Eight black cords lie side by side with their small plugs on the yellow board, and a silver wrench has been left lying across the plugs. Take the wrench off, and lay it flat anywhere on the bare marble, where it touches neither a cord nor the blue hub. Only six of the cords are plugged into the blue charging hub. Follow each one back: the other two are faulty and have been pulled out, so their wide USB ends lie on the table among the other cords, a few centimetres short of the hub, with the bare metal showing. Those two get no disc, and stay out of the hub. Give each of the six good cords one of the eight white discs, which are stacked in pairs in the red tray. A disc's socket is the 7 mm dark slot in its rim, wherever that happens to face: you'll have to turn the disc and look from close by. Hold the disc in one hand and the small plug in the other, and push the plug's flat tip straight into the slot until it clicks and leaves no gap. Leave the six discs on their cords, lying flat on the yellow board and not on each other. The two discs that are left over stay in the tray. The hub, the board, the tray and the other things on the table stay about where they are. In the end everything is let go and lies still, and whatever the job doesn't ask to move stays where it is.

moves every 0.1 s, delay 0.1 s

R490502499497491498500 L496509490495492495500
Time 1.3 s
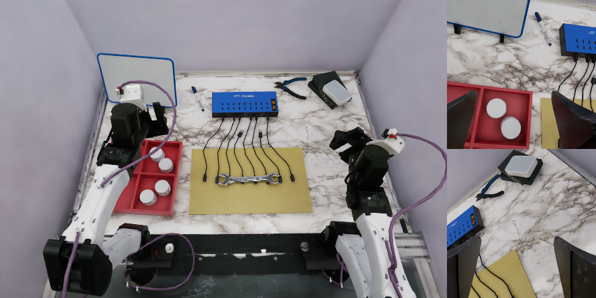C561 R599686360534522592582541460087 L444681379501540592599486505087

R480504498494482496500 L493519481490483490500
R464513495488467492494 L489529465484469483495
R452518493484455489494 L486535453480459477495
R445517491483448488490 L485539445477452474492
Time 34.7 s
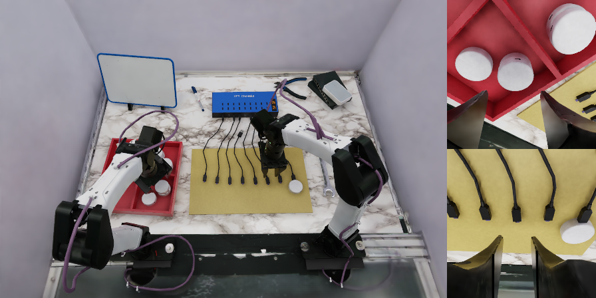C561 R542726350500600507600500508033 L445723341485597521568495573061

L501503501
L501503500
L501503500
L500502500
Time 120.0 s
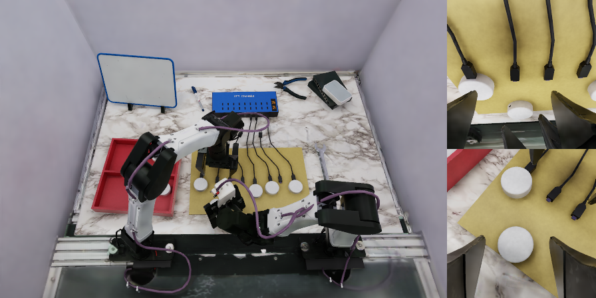C561 R495728325447542574581498559077 L496730352499600504600501491086

hold
hold
hold
hold
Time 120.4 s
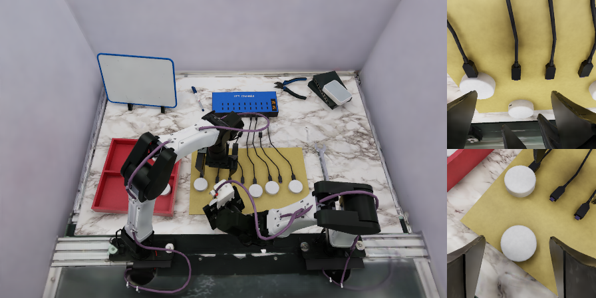C561 R494728324447542574580498559077 L495729352499600504600502491086

hold
hold
hold
hold
R497497498500488501500 L500505498500501501475
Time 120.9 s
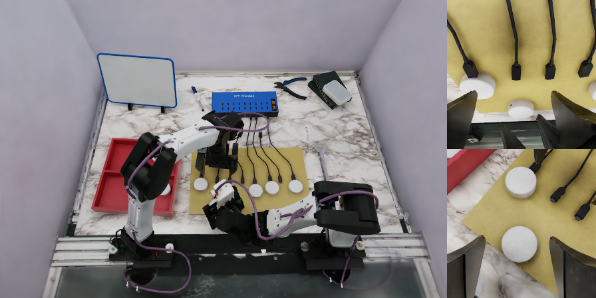C561 R494728324446541574580498559077 L495729352499600504600502491086

R493495495500476502500 L499510495499502501475
R495497489501460502500 L500512495499503501460
R501500485502449502500 L502514495499503501473
R504500485502446502500 L501519495499502501480
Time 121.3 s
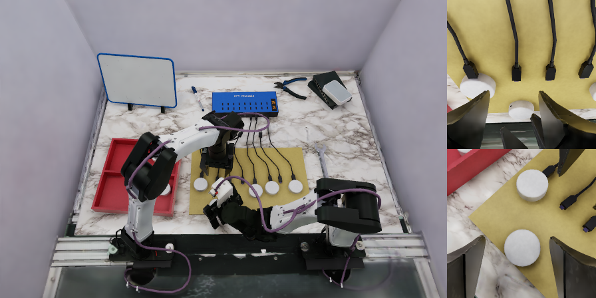C561 R493729324433542561568499574077 L495730353499600505600502490048

R503499485502447503500 L500524495
R502504489501460503495 L499525494
R503512491500472501495 L498525493
R502516489500483500493 L500517496
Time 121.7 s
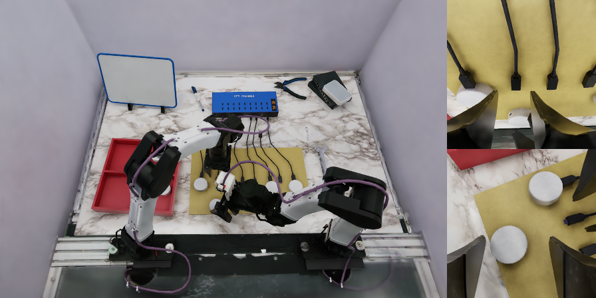C561 R495730327415542533536500593074 L495734353498600504599502490037

R502520488499490499500 L501510500501501499500
R500513489499494500500 L501506500
R499506490500496501500 L500505499
R500502491500497501500 L500505497
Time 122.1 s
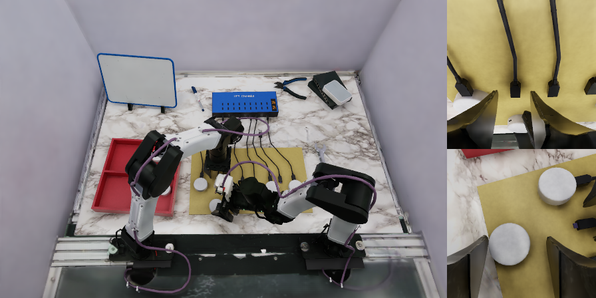C561 R494734326413543525528500596070 L496736353499600505599502490037

R500500492500497501500 L500505496
R501501492499497501500 L500505496
R502502493 L499505496
R502502493 L499505496
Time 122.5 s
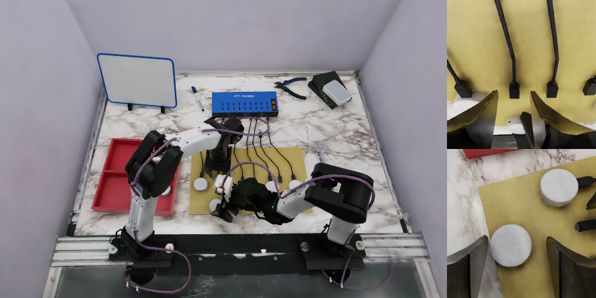C561 R494734326413542525527500596070 L496737353499600505599501490037

R502502493 L498504497
R503503493 L500501498
R504504494
R504504495
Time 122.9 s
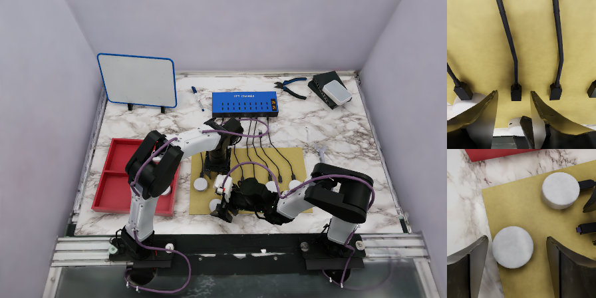C561 R493734325412541523526500597070 L495738353499600505599502489037

R503503497
R501502498
R501501499
hold
